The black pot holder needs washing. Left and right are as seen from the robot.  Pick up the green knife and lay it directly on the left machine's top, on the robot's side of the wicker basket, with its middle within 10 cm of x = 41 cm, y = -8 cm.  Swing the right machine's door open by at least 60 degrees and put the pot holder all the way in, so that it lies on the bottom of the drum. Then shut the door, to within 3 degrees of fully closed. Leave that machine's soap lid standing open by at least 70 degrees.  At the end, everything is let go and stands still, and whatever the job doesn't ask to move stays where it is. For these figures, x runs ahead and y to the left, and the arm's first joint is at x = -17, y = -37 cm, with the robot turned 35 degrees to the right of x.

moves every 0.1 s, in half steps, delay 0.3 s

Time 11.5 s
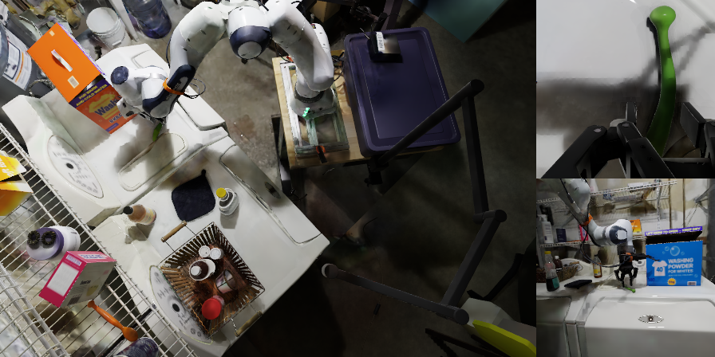C575 R379795396500600499597499477041e483676419

R511508502
R511504502
R511500502
R511500502
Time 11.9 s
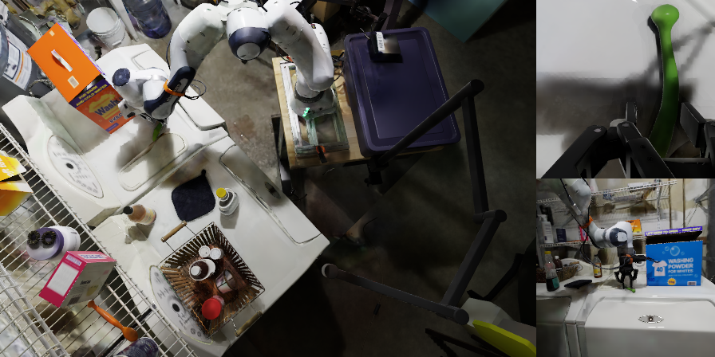C575 R379798396500600499597499477041e482677419

R511500502
R511500502501498498460
R511500502501498498460
R509500504501498498461
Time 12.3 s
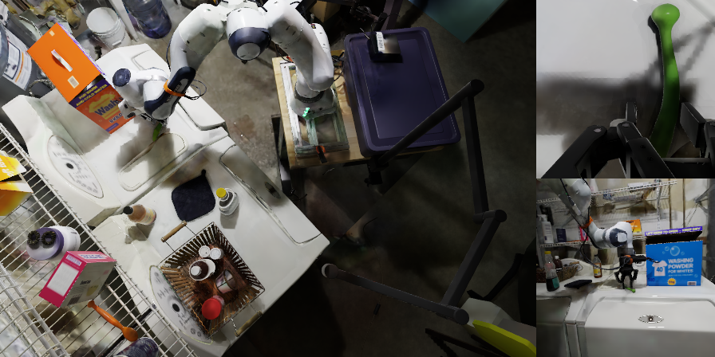C575 R379798396500600500597500477041e482676419

R507502504501500498470
R505504503501500498479
R502502504501500498481
R502502504501500498481
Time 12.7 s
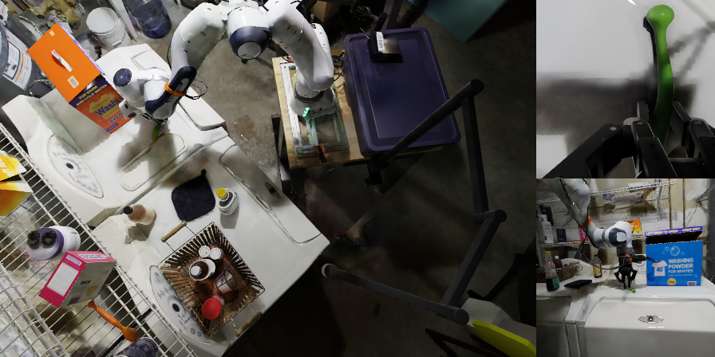C575 R380797396500600500597500477019e483676419

R502502504501500498481
R502502504
R502502504
R501502503
R501502503
R501502503
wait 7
R513460502
R526420500
R549392491
R567374481500498500490
R585394469499494502490
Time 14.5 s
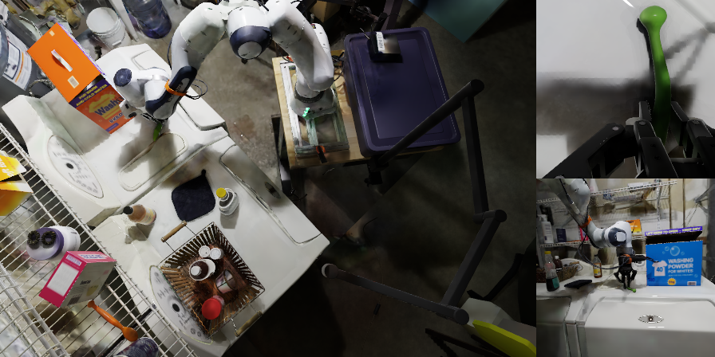C575 R381797396501600500597499477018e484674419

R596422462499492502490
R592450465500492500490
R591470463499492502490
R584478462499494502490
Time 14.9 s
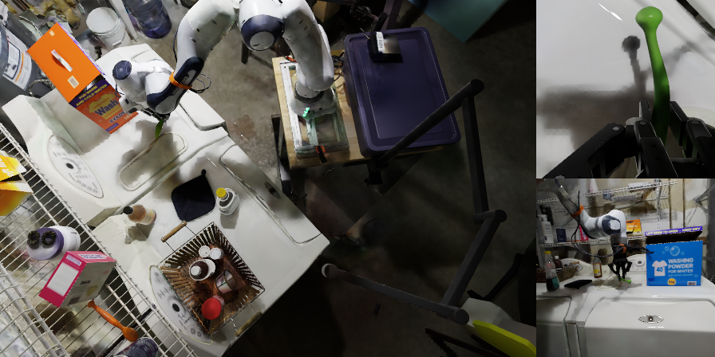C575 R389783394501600501598499479018e492666420

R584478459498494503490
R560478467497494505490
R560476467497494505490
R562474464496494507490
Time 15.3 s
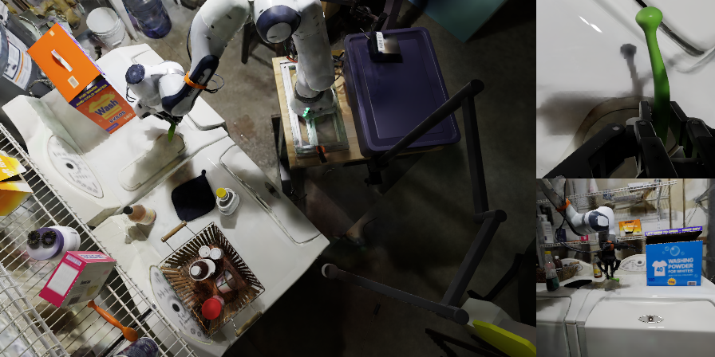C575 R403780388503600501599497483018e502659419

R571474458496494507490
R556474462496496507490
R559472460496496507490
R562472459494496506490
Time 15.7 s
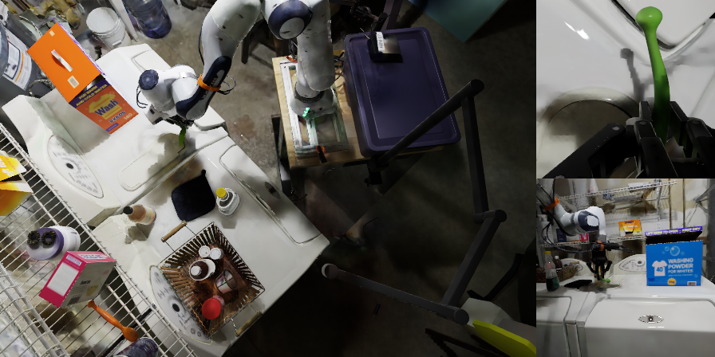C575 R416780383503600502599497488018e510655419

R571474453494494506490
R553474458494496506490
R557474456492496505490
R561472454492496505490
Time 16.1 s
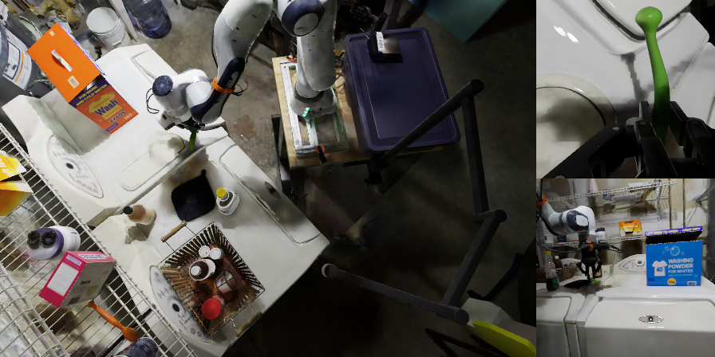C575 R425780379503600503600498491018e516652419

R569472449492496505490
R553472456492498505490
R555472452492498505490
R559472450492496505490
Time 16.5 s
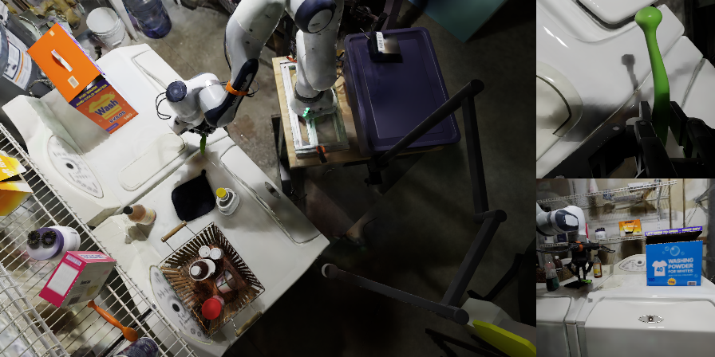C575 R436779374503600503600498495018e523650419

R568474444492496505490
R553474451492496505490
R554474447492496505490
R556472443491496503490
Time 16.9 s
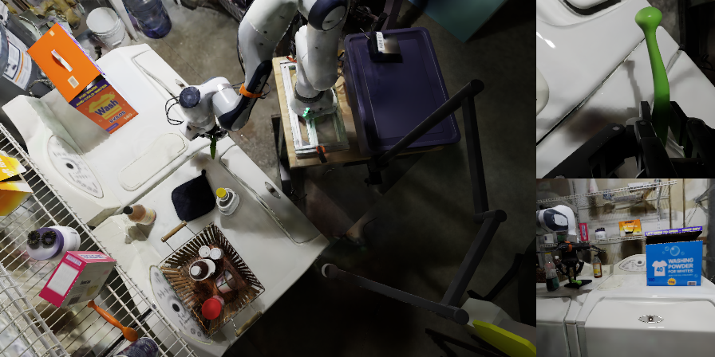C575 R446779369503600504600497498018e529648419

R564474434491496503490
R549474443491498503490
R549474439492496505490
R551476436491496503490
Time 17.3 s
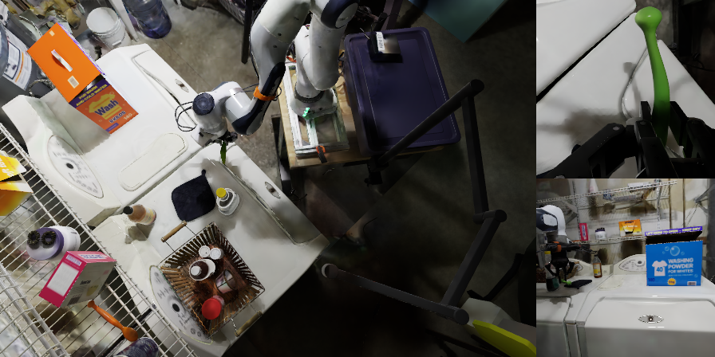C575 R457778364503600504600497502018e535647419

R560476427491494503490
R545478438491496503490
R545476434491496503490
R549478429491496503490
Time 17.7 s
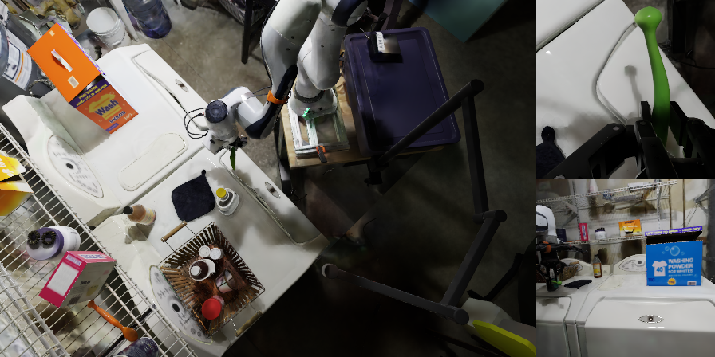C575 R467778356502600504600498506018e540647419

R556478417491494503490
R544478428492496502490
R546478425492496502490
R545478420490496501490
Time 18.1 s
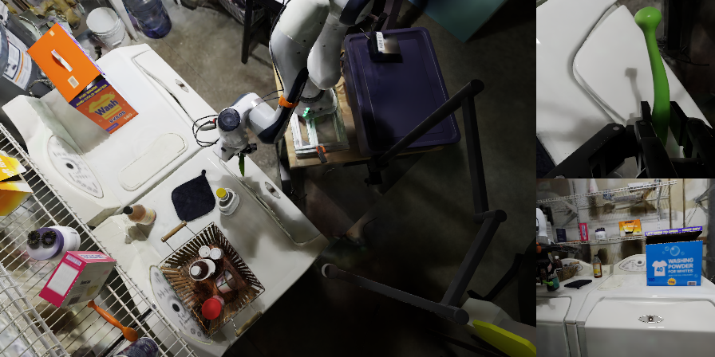C575 R476778349501600504600498510018e543647419

R553478408490494501490
R541478419491496499490
R543480411491496499490
R545482405491494496490
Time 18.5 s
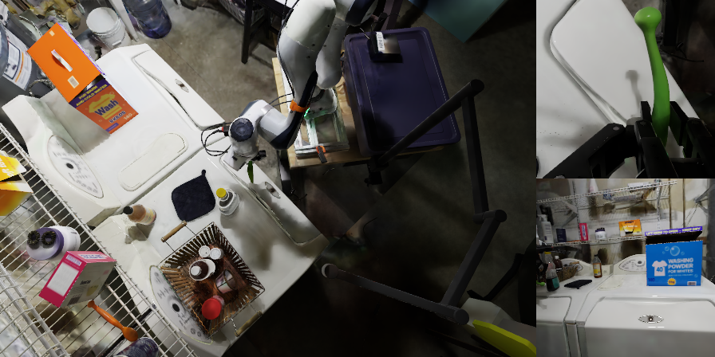C575 R484778342500600504599500514018e545647418

R551484395491494496490
R539486406491496496490
R542486403492494497490
R544488400492494497490
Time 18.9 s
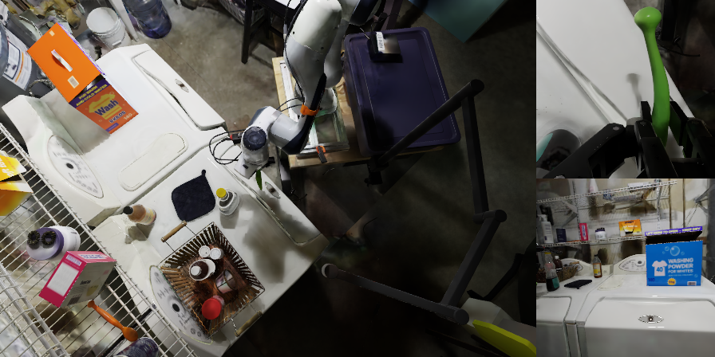C575 R492778335499600504599500517018e545647417

R551488392492492497490
R540488405493494496490
R542488403493494496490
R542488399495494497490
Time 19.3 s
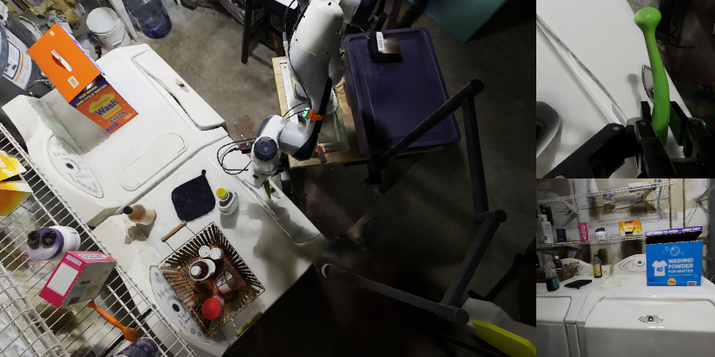C575 R499778327499600503598500520018e544648415

R550488390495492497490
R539488406495494497490
R534488400496492495490
R526490393496492495490
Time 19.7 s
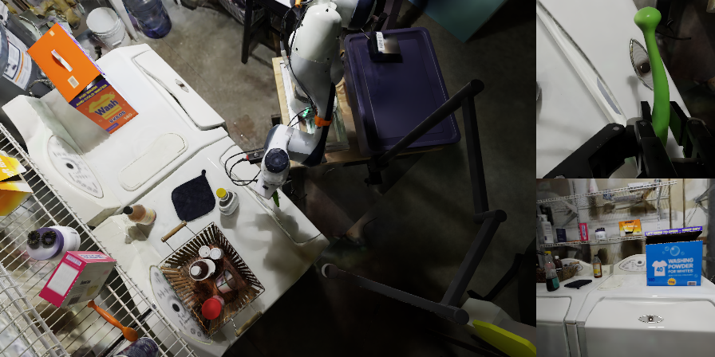C575 R506778318499600502597501524018e540648411

R522488397496492495490
R510492389497496493490
R495496382497498493490
R489494395499500494490
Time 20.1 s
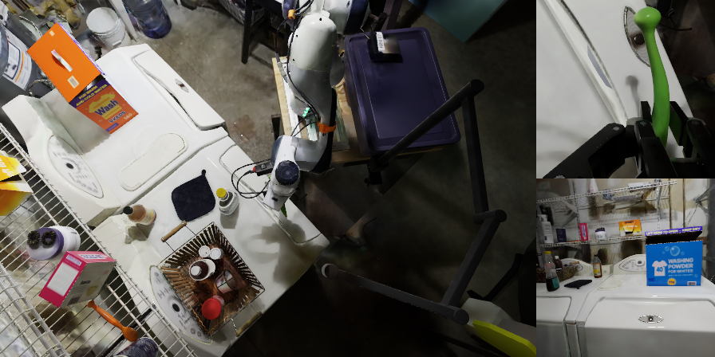C575 R512779308498600501596502529018e535650406

R469498397500502493490
R452500397500502493490
R441500400499502494490
R434504400
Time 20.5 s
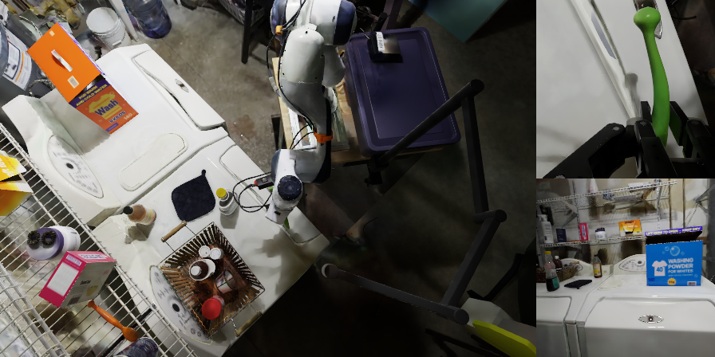C575 R513780296498600501595502531018e527655398

R432510399
R437510406
R442528412
R447542420
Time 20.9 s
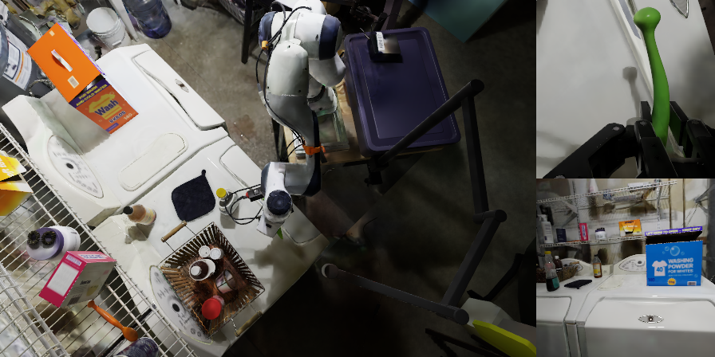C575 R504781286499600500595501531018e519661391

R451548428
R462552442
R471548450
R475538458
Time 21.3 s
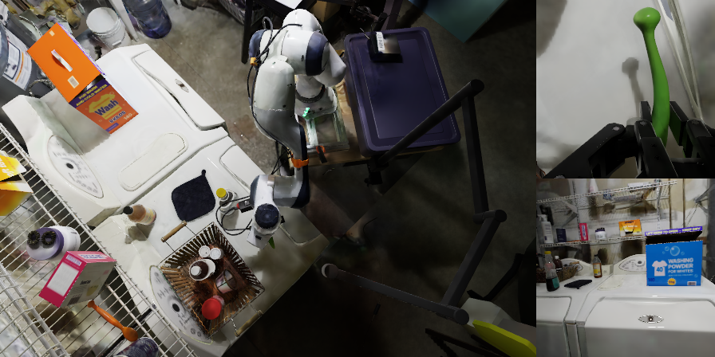C575 R498786279499600500595500531018e513667385

R478528460
R480520461
R479516463
R481508464494504501490
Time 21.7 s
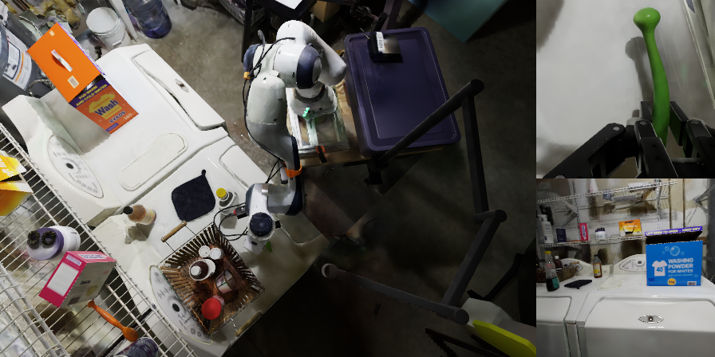C575 R496795276501600502595499532018e509673380

R481508466494504501490
R483508467
R484510470
R484510470
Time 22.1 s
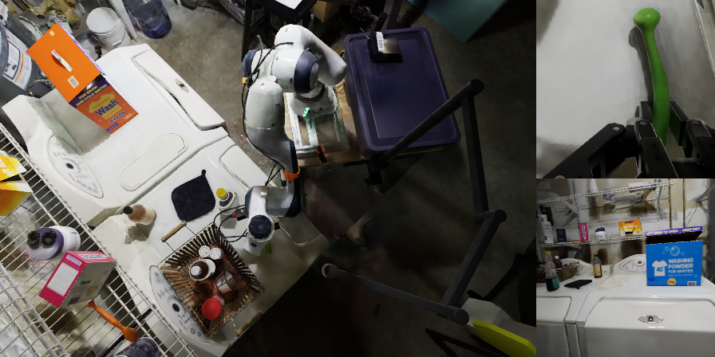C575 R495798275501600502595499531018e508675378

R484506470
R484502470
R484500470
R482500472
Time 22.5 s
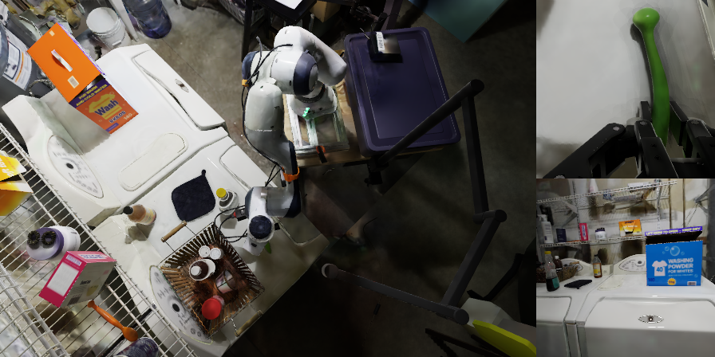C575 R495800275501600502595499531018e508676377

R486500474497502501520
R490500482498502499520
R495500490498500499520
R498502499501500498512
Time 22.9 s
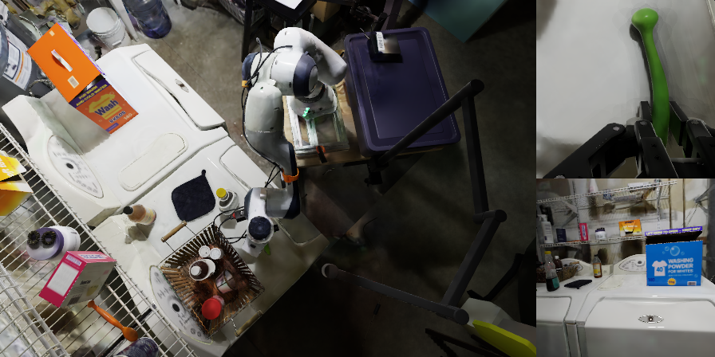C575 R494800273500600501595500531018e508677377

hold
R502498504
R501498506
R503498507
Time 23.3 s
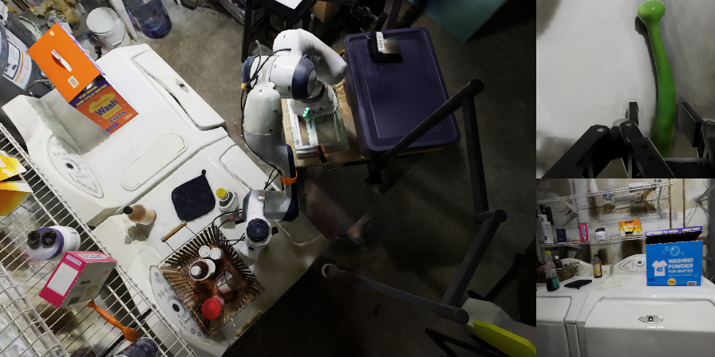C575 R493800271500600500595500530037e507679375

R503498507
R503498507
R503498507
R503498507
R502498504
R502498504
R502498504
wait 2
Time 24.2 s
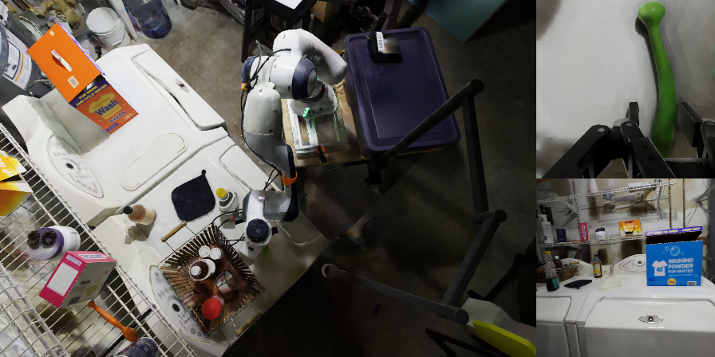C575 R493800271500600501595500530037e507679375

hold
hold
hold
hold
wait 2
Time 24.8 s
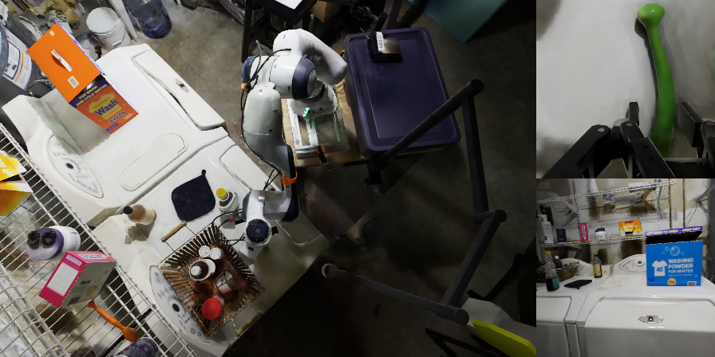C575 R493800271501600501595499530037e507679375

R500470500
R500440500
R507418507
R512406515499502502500
R528418537499512502488
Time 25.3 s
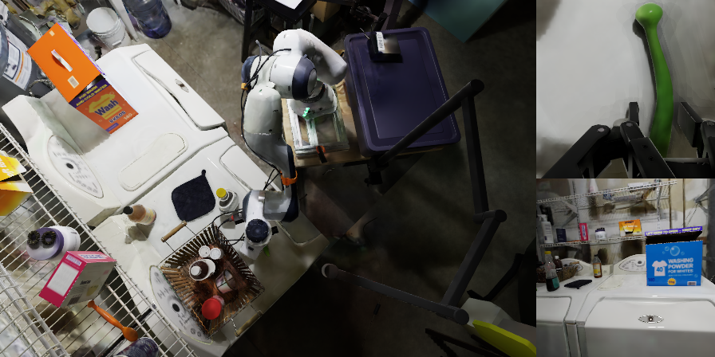C575 R493799272501600501595499530037e508678376

R543436559499520502488
R544456564499524502491
R549466572498526503500
R552470574497528505500
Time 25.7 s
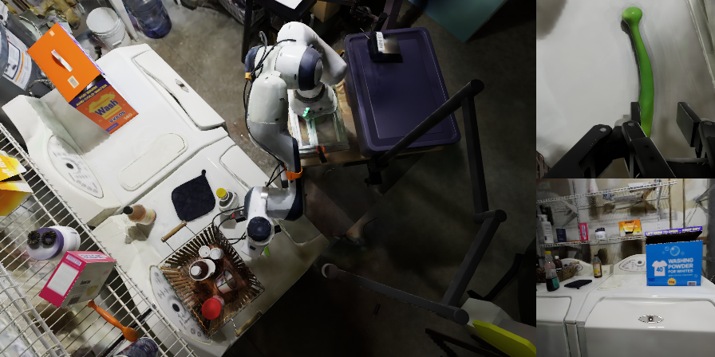C575 R496788273502600501596498528030e511672380

R553472573497530505500
R547470578494532506500
R542468582494534506500
R527472572494530506500
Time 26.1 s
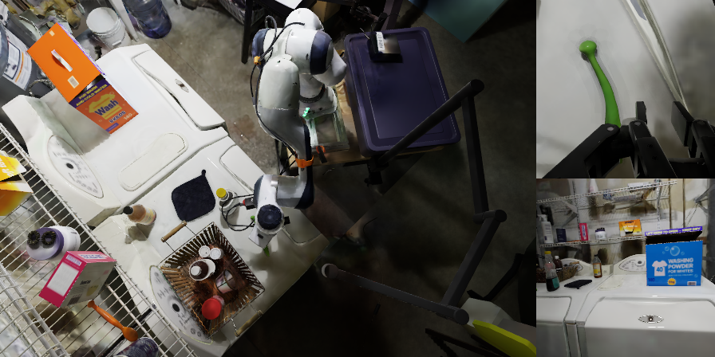C575 R506783284503600503598497517025e518663388

R511472579495532508500
R500472584493534507500
R495476571493530507500
R475478572493528507495
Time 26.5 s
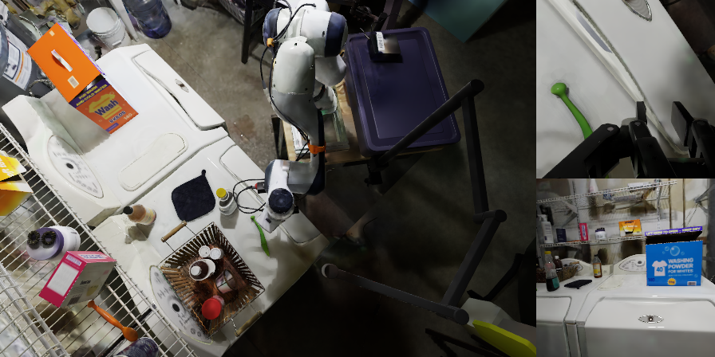C575 R512780293503600503600496505025e525657395

R462480573493528507495
R454482570493526507500
R441484572495524508488
R435486570495522508488
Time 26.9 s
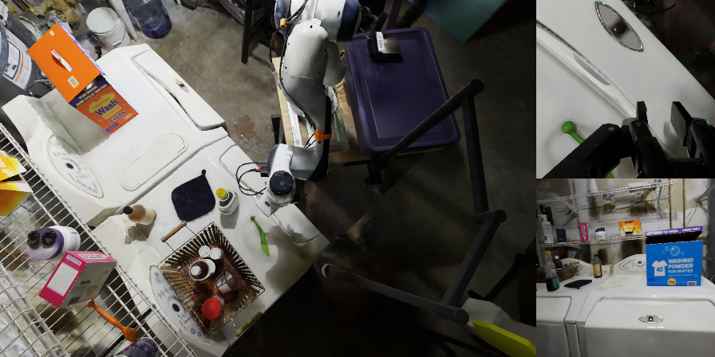C575 R512778305503600503600497492022e532652403

R429486569494522506490
R441488550494516506500
R441486550494516506500
R440488552493516507500
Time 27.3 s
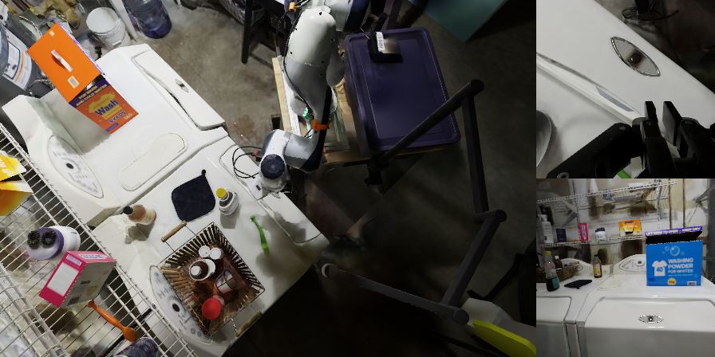C575 R504777318503600503598498478008e538649410

R433488559493518507500
R442488548493514507500
R440488549496514507500
R437486552496514507500
